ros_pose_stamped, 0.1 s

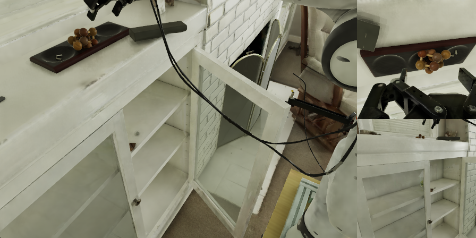R 710 13 814, 54 17 -82, -2 98 18, 83. Camera 144 496 1088, 41 -62 -67, -83 -55 0
pose: {position: {x: 0.7098, y: 0.0125, z: 0.8143}, orientation: {x: 0.016, y: 0.955, z: 0.092, w: 0.282}}
gripper: {position: 0.0830}

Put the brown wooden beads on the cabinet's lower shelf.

pose: {position: {x: 0.7403, y: 0.0118, z: 0.7975}, orientation: {x: 0.049, y: 0.948, z: 0.171, w: 0.263}}
